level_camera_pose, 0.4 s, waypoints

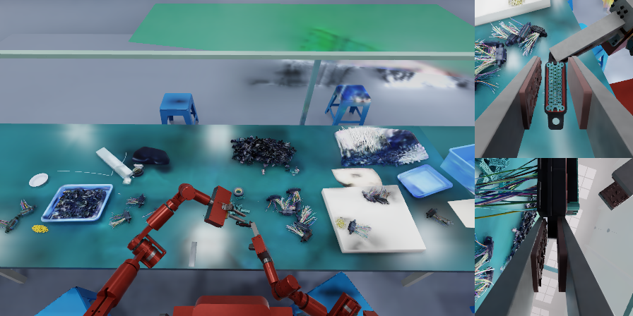R 78 1069 538, -26 10 96, -30 -95 2, 8. L 23 1024 555, 79 60 -11, -21 10 -97, 21. Camera 1259, 0 74 67, 100 0 0
R519767385474510596470405502008 L506756389579560489479510403021

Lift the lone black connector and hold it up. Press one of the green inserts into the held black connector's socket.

R525767385480542588493409542000 L505761388578559521487548413024
